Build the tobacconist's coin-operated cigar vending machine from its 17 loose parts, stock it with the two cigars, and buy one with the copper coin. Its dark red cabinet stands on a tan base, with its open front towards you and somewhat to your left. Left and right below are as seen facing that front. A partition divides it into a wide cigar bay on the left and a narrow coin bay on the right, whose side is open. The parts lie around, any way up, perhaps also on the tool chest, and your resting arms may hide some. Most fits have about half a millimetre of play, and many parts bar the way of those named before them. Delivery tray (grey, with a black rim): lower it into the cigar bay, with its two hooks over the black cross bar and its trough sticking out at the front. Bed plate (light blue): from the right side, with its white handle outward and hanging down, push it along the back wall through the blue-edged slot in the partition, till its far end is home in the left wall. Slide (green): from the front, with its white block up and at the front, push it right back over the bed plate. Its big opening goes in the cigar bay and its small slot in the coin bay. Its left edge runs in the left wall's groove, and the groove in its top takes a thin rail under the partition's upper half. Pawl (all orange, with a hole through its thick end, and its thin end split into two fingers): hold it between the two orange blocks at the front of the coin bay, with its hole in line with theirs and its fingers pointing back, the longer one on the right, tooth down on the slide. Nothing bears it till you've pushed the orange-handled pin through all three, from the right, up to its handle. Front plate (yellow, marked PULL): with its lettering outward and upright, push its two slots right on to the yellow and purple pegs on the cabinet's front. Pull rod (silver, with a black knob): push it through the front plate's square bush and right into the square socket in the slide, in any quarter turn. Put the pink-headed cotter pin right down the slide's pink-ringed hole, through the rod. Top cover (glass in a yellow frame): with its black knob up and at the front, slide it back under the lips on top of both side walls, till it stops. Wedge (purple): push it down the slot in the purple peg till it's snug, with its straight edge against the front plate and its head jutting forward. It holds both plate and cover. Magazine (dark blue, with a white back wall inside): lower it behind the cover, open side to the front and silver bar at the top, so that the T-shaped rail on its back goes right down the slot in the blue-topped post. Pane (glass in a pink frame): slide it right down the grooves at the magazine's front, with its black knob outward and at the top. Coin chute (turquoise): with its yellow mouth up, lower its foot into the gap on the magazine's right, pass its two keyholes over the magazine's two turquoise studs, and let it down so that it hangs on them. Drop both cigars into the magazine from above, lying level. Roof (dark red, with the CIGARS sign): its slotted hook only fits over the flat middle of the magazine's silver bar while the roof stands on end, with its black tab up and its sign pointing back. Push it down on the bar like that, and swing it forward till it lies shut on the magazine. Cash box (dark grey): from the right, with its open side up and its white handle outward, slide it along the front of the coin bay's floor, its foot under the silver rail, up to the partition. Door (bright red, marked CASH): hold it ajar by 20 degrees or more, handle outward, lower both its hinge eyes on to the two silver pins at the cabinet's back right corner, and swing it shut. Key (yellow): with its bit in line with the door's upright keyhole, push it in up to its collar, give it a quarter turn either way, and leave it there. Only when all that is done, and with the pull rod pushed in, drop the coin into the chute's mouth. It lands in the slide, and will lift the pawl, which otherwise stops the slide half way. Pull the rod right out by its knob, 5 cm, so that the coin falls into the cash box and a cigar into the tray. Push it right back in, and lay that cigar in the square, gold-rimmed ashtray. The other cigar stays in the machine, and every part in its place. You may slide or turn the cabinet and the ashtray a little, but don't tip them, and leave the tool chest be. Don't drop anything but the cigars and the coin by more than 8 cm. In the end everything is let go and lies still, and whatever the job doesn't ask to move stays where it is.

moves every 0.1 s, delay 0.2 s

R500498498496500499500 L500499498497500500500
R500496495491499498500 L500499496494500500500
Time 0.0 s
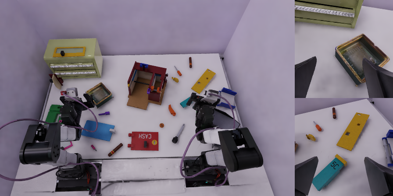C560 R581709377521509597597509478087 L421712381497513599599487505087

R499495494487497495500 L502482498498502503500
R498493495485495493500 L503463502504503505500
R498502496481493491460 L509459504508506510500
R499513493476492489460 L514465502509509514500
R501515490475491488460 L523477497507513519500
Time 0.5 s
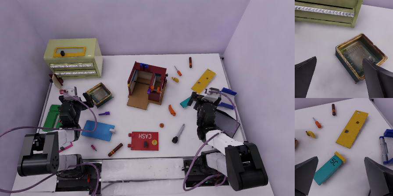C560 R580707375519519597598503481077 L421705380497512599599488505087

R503512489475490488479 L529482495507516521500
R503507488476490488484 L533483492509517523500
R503505488477489488493 L535485489509518524500
R503503487478489488500 L537488487510518524500
R504502486478489489500 L538484488512519524500
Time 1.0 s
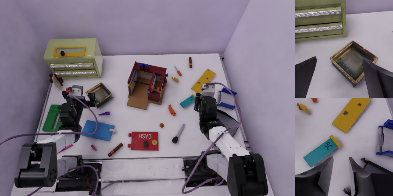C560 R581711372514542590599488490030 L430700379509506599599506490087

R505501485478489490500 L538484487513519524500
R505501484478489490500 L538484487514519524500
R505504482477489490500 L538484486515519524500
R505505480477489490500 L538484486515519524500
R507504480477489490500 L539484485516519523500
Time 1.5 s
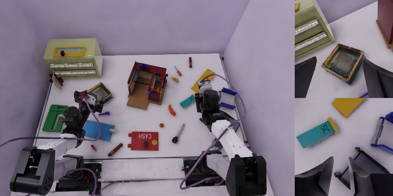C560 R583713366510564576596475508029 L445698374533503594588535468087

R508501480477489490500 L539485485516519523500
R509499481477489491500 L539489484515519522500
R508498481477489491500 L538491484515518522500
R508498481478489492500 L538492483515518522500
R508498480478489492500 L538493483515519522500
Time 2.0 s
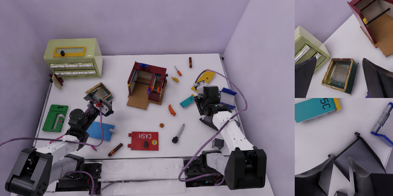C560 R585715360510582557591470527029 L460694369553500585568560457087

R509498479478489492500 L538494482515519522500
R510497479478489493500 L538494483516519522500
R510496479478489493500 L539492483517519521500
R511496479477489493500 L539490484518519520500
R511495478477489492500 L539490485518519520500
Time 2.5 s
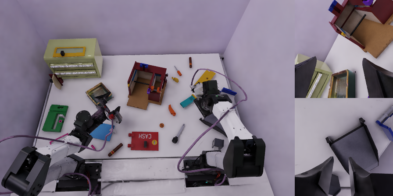C560 R588715353511593536584472546029 L474695362571505570540580454087

R512495477476489492500 L539493485517519520500
R513494476475489492500 L539492486515518517500
R514492477475488491500 L538490486514517514500
R512492482481491493500 L527491490510513509500
R512492482481491493500 L516493494507508505500
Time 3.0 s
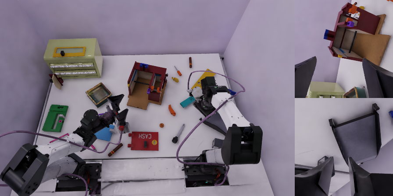C560 R590716348514598511576482563029 L487693356583510555513592464087

R512491482480491492500 L507496498505505503500
R513491484478490492500 L505496499503503502500
R513492484477489492500 L505496499503503501500
R512494491481490493500 L504495499502502500500
R510495497486491494500 L504494499
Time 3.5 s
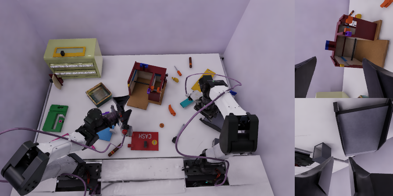C560 R593716344520598492569492572029 L491693355586511550507594467087

R507495501491493495500 L503495500
R506496498493495496500 L502496500
R506496494494496496500
R505497491494497497500
R506499489493497497500
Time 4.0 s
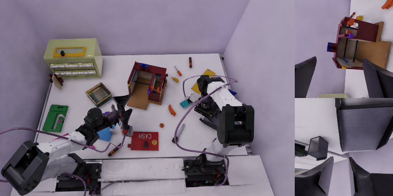C560 R595717344523596484564497577029 L491691355587510549507595469087

R506501487492498497500
R506503486492498497500
R505502487492498497500
R505500489493498498500
R505499491494498498500
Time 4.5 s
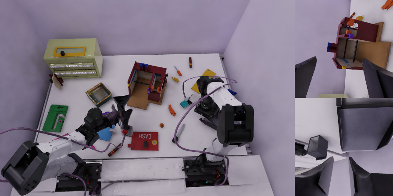C560 R595718343524595482563499577029 L492691355587510549507595469087

R505498491495498498500
R504498492495498498500
R504498491495499498500
R503498492495499498500
R503498492495499498500
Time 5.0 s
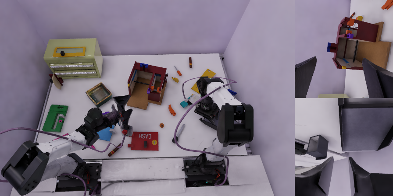C560 R595718343525595481562499578029 L492691355587510549507595469087

R502499493496500499500
R501499495
R500499498
hold
hold
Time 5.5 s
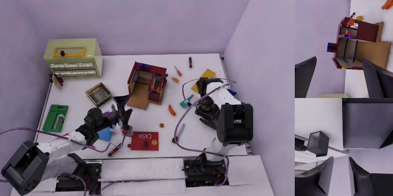C560 R596718341527594477562501579029 L492691355587510549507595469087

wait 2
R502507501
R505514501
R507521501502501501500
R508523502
R507519505504501501500
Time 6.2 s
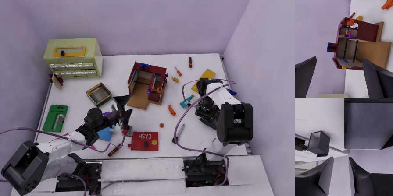C560 R597720339526593475562503578029 L492691355587510549507595469087

R505515507504500500500
R504513507504500500500
R503513506503500500500
R504512504503500500500
R504511504503500500500
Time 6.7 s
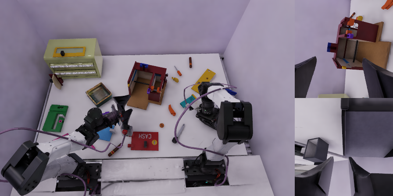C560 R599726338526593475563503578029 L492691355587510549507595469087

R504510504503500500500
R503509504503500500500
R503507505503500500500
R502505504
R502503504
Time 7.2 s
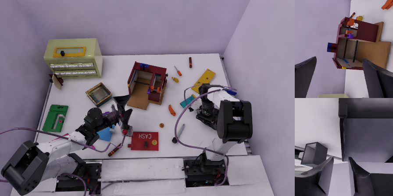C560 R600729338525594476563503577029 L492691355587510549507595469087

R501503504
R501503504
R501502504
R501502503
R501501502
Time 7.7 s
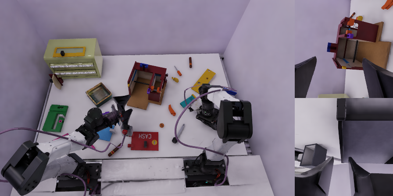C560 R600729339525594477563502578029 L492691355587510549507595469087

hold
hold
hold
R500500500500500500472
R500500499500500500472
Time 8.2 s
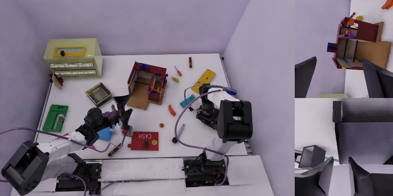C560 R600730339525594478563501578029 L492691355587510549507595469087

R500500500500500500482
hold
hold
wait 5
R500495497499500500497 L500502486499506501460
R500491496498500500497 L499504473498511502460
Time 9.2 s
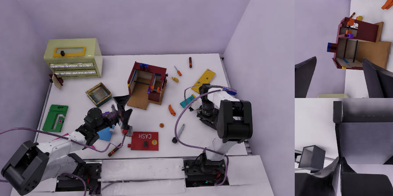C560 R600730339525594478563501578004 L492691355587510549507595469087

R500486493497500500497 L498506459497517502460
R499481491496500501497 L498511448496521503479
R499480491496500501497 L499517454494519504483
R497476494497499502497 L498523454493519505493
R494473500500499504497 L498525453492520506500
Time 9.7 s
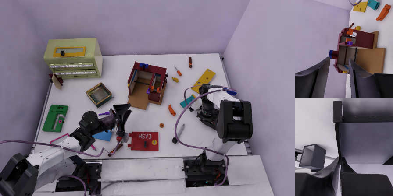C560 R600729338525594476563503578004 L491688344592508537504595469032

R493473504502498504497 L497526454492519506500
R487470509505497507497 L497522467494514505500
R481469511506496509497 L498521480495509505500
R474467513507494513497 L498521490495505505500
R470466515508493514497 L498520495495503505500
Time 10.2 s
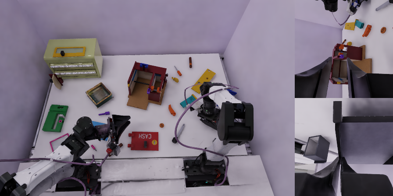C560 R598723338521594475562507578004 L491688330598509518497594467028

R465468514508492516497 L498517497496502504500
R463469512507493517497 L498515498497502503500
R460471509507493517497 L498513498497501502500
R459471508507494518497 L498508498
R457472505507494518497 L500502498
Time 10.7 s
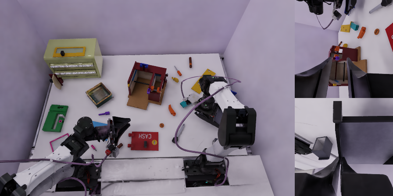C560 R589715343508598483555510583004 L490693329598514515493593464028

R457472504506495519497
R455472501506495519497
R454472500506495520497
R452471498506496521497
R450470497505496522497
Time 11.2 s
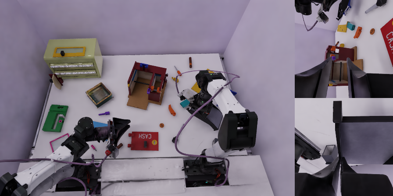C560 R577709344492599487547515587004 L490694328598514515492592462028

R449469495505497523497
R447469494505497523497
R445468492504497524497
R444466492504497525497
R444465492504497526497
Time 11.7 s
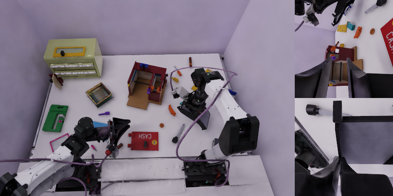C560 R563704343474596489538521590004 L490694328598514515492592462028

R445464491504497526497
R445463490504497526497
R445462491504497526497
R445461492503497527497
R444460494504497529497
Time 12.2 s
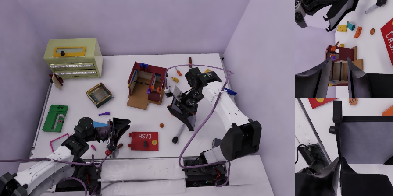C560 R549698338455589487529528592004 L490694328598514515492592463028

R442457495504496531497
R440453494505495532497
R449457495504495528497
R449454495504494529497
R448451494504493530497
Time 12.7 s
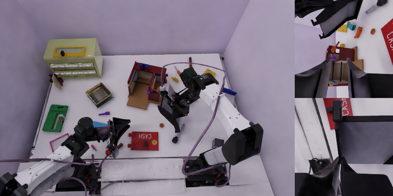C560 R536692336440578485521533592004 L490694329598514515492593463028

R451453494504493529497
R448448490504491531497
R450446489504490531497
R455448489504491529497
R458449488503490528497
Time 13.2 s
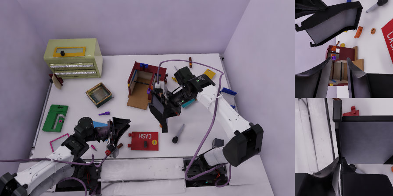C560 R524686334427565482510537592004 L490694329598514515492593463028

R463451488503490526497
R466453487503490524497
R472457488503491521497
R475458488503491520497
R478459489503492519497
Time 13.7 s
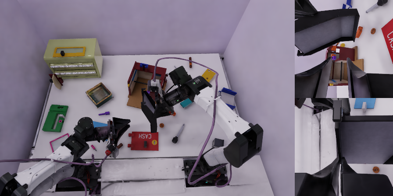C560 R513680332418552477498538592004 L490694329598514515492593463028

R479460489503491519497
R479460488503491519497
R482462489503491518497
R482463488502491517497
R482465486502491516497
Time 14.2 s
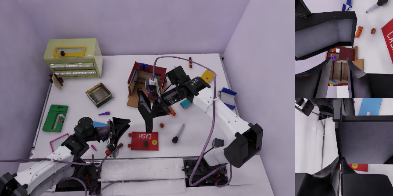C560 R510677331416547474494539592004 L490694329598514515492593463028

R483466487502491516497
R485467488502492515497
R488469490502493514497
R489470491502493513497
R490471490503493513497
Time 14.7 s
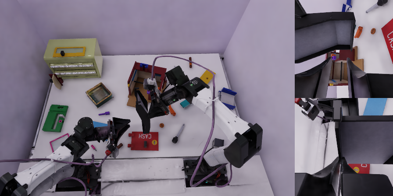C560 R508675330414543472490539591004 L490694329598514515492593463028

R490471490503493513497
R491473491503493512497
R493475492503495510497
R496480494502496508497
R498488496501498505497
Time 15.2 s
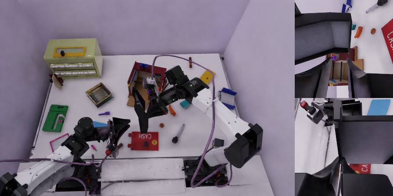C560 R505671328413538469484537592004 L490694329598514515492593463028

R500496498
R500502500
R501505501
R501505502
R501505502
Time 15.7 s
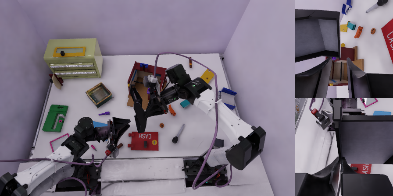C560 R505667327411533468480534592004 L490694329598514515493593463028

R501505501
R501505501
R501505501
R501505501
R501504501
R501504501 L508500502
R501504501 L515499504
R501504501 L521498506
R500504501 L522495509502499499500
R500504501 L517488510504498497500
R500504500 L514487510505498497500
R500502500 L513485507506499496500
L514486506506499496500
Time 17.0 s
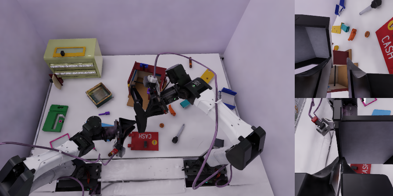C560 R505668327411534469481535592004 L497699330597519513488590459028

L512490505505499496500
L510492505504499497500
L509491505503499497500
L509491504503499497500
L507489503503499497500
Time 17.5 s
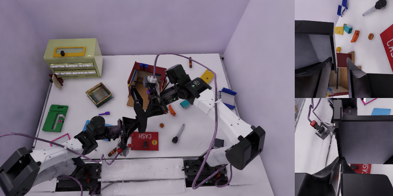C560 R505668328412535469481535592004 L501699331597518514489591461028

L505489503503499497500
L503489503503499497500
L503490503503500497500
L503491502502500498500
L503492502
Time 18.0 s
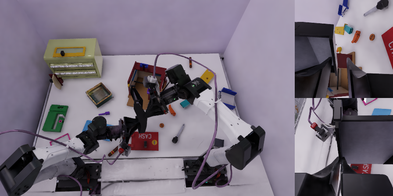C560 R505668327412534468481535592004 L502698331597517515490592462028

L503492502
L502495501
hold
hold
hold
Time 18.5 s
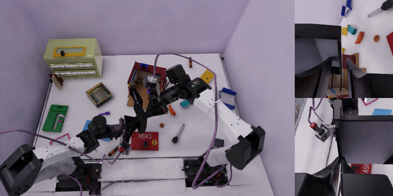C560 R505668327412534468481536591004 L503696332598515515492593463028

L500501500500500500472
L500501500500500500472
L500501500500500500481
L500497499
L500497499
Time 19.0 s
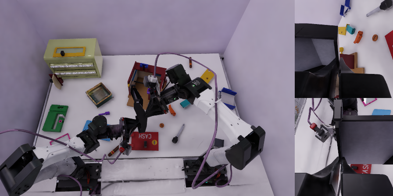C560 R505668328411534469481535592004 L502697332598516515491592462004

L500497499
L500497499
L500497499
L500497500
L500498499
L500497500
L500498500
L500498499
L500498499
L500498499
L500498500
L500498500
L500498499
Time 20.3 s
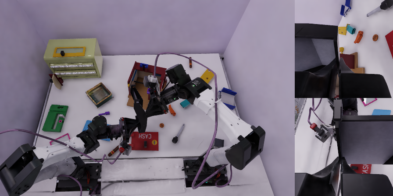C560 R505668328411534468481535592004 L502697332598515515491592463004

L500498499
R500501499500500499514 L500498500
R500501500500500499514 L500498500
R500501500500500499513
R501500502
R502500503 L500502500
R502500503 L500503500
R502501503 L500503500
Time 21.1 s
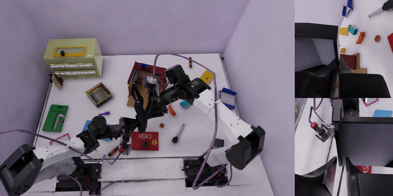C560 R505668327412534467479535591017 L503695332598514515493593464004

R509498505 L500503500
R516494508 L500503500
R515493508 L500503500
R517491506 L500503500
R516492501 L500503500
R516492502 L500502500
R512493500 L500502500
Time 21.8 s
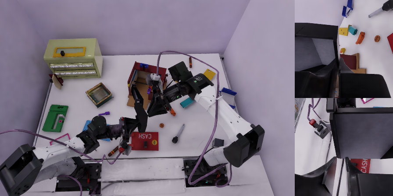C560 R509667330412536469482535592017 L502695332598514515493593463004

R510494498
R509494498
R510492500
R510492501
R510492500
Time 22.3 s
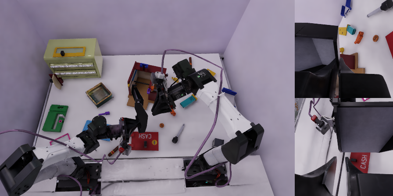C560 R513666331412536468481535592017 L502696332598515515492592463004

R509493499
R506493498
R504494497
R502495497
R501495498
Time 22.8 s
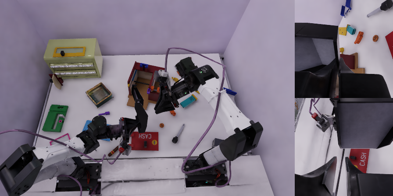C560 R516665331412536468481535592017 L502696332598515515492592463004

R501494499
R501494499
R501495499
R500497500
hold
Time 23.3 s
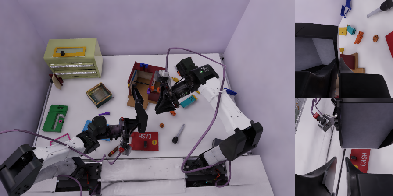C560 R516664331412535468480535592017 L502696332598515515492592463004

hold
hold
hold
hold
R502501506496505500540
R504501512492510500540
